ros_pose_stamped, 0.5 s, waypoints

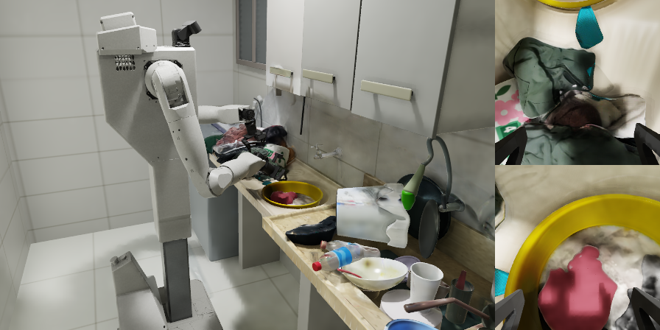R 605 31 38, 74 21 -64, 28 -96 0, 89. L 553 238 151, 26 0 -97, -96 -13 -26, 89. Base. Head 0 57. Camera -258 -1665 799, 35 87 -34, 93 -37 0
right_pose: {position: {x: 0.6049, y: 0.0306, z: 0.0382}, orientation: {x: -0.895, y: -0.126, z: -0.423, w: 0.059}}
right_gripper: {position: 0.0893}
left_pose: {position: {x: 0.5533, y: 0.2383, z: 0.1514}, orientation: {x: -0.747, y: 0.652, z: -0.099, w: 0.085}}
left_gripper: {position: 0.0891}
base: {forward: 0.0000, left: 0.0000, turn_left: 0.000}
head: {pan: 0.000, tilt: 1.003}

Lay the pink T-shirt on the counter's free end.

right_pose: {position: {x: 0.6048, y: 0.0308, z: 0.0382}, orientation: {x: -0.895, y: -0.127, z: -0.423, w: 0.060}}
right_gripper: {position: 0.0892}
base: {forward: 0.0249, left: 0.0047, turn_left: 0.000}
